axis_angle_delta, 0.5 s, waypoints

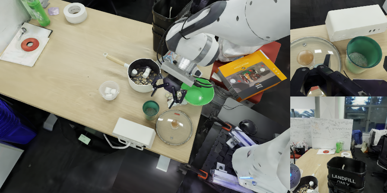R 437 -7 115, 7 73 -68, 100 -4 6, 89. Camera 307 313 846, 25 -37 -89, -83 -56 0

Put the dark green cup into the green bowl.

position: 1.6 -0.4 -2.1; rotation: 0.35 0.34 -0.87 10.2
